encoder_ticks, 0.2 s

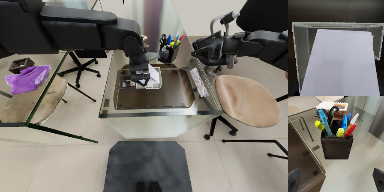R joints -64 60 73 -91 -74 24 19, 625 -220 131, 54 72 -44, 80 -60 0, 99. L joints 86 -27 -99 100 82 -13 -68, 508 26 78, 1 -21 -98, -100 -4 0, 89. Torso joints 140. Base. Camera 222 24 396, 50 0 -86, 0 -100 0
1324,2733,2880,1015,1204,2318,2266,99,3031,1742,920,3191,2986,1896,1277,89,140,0,0,2048

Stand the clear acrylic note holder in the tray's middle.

1324,2733,2880,1015,1204,2318,2266,100,3032,1742,921,3201,2985,1898,1278,47,140,0,0,2048
